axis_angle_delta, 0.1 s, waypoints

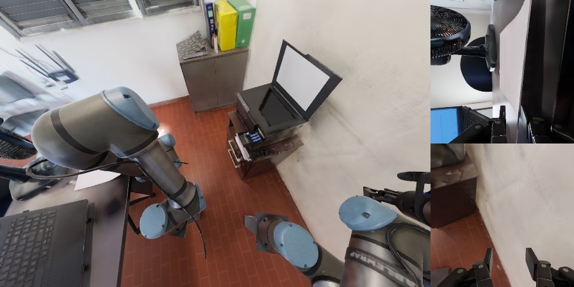R 195 -542 160, 42 -26 -87, -5 -96 27, 50. L 221 571 40, -43 87 -24, 11 -22 -97, 24. Camera 75 -6 651, 46 11 -88, 12 -99 -6

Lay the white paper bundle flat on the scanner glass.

right position: 0.0 0.0 0.1; rotation: -0.14 0.99 0.08 0.1; gripper: 5.0
left position: 0.0 0.0 -0.6; rotation: -0.92 -0.38 -0.02 0.5; gripper: 0.0
